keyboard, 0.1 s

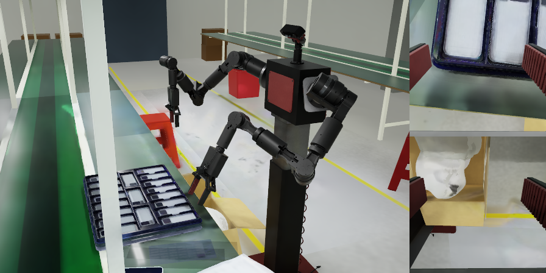R -175 723 2176, 1 100 -2, -36 2 93, 86. L -40 772 1384, -44 87 -20, -44 -2 90, 86. Camera 871, 0 34 94, 100 0 0

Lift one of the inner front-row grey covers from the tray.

L> a17 f3 w6 k1 e1 j3
